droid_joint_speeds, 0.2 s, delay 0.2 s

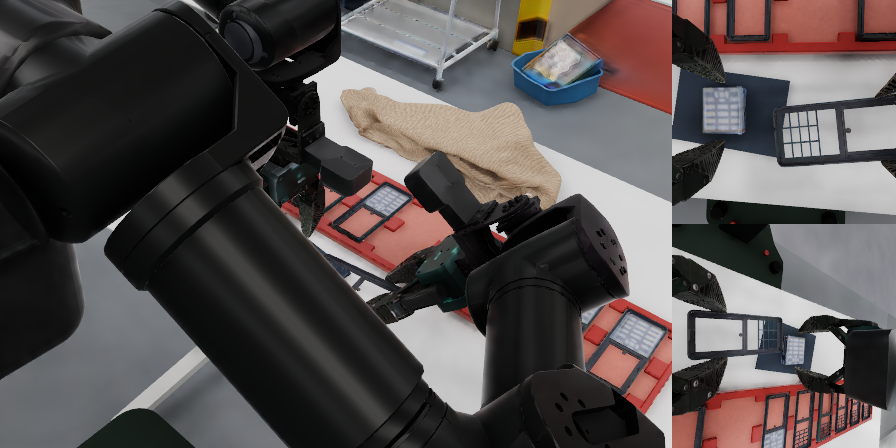R joints -12 -58 31 -105 -11 7 67, 337 -166 62, -9 70 -71, 99 13 0, 54. L joints -87 10 -108 -95 79 72 0, 345 0 25, 0 0 -100, -100 -4 1, 68. Camera -182 -559 763, 55 49 -67, 67 -75 0

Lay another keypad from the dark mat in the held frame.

[0.00, 0.00, 0.00, 0.00, 0.00, 0.00, 0.00, 0.58, 0.00, 0.00, 0.00, 0.00, 0.00, 0.00, -0.01, 0.52]
